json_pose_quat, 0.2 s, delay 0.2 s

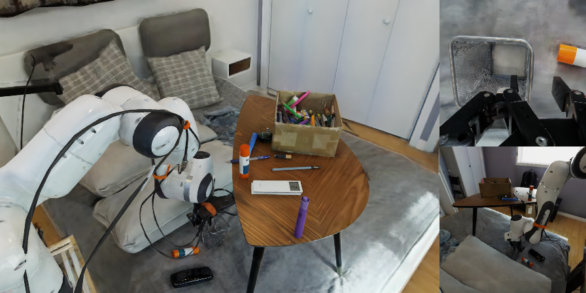R 526 159 -378, -3 -4 -100, -100 2 3, 39. Camera 131 -523 575, 47 66 -58, 81 -59 -2
{"arm": {"position": [0.526, 0.159, -0.378], "rotation": [0.027, 0.700, -0.714, 0.003], "gripper": 0.039}}

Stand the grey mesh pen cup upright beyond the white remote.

{"arm": {"position": [0.529, 0.162, -0.406], "rotation": [0.033, 0.694, -0.719, -0.014], "gripper": 0.038}}
